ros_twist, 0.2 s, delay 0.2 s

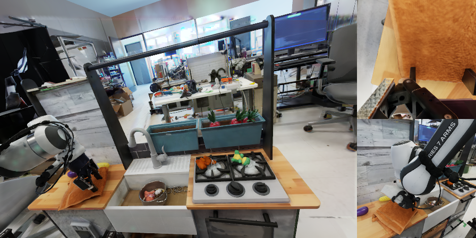R 624 210 28, 5 -18 -98, 92 39 -3, 66. Camera 231 -327 453, 90 24 -38, 17 -96 -21

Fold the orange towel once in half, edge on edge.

twist: {linear: {x: 0.000, y: 0.000, z: -0.026}, angular: {x: 0.00, y: 0.01, z: 0.01}}
gripper: {position: 0.066}
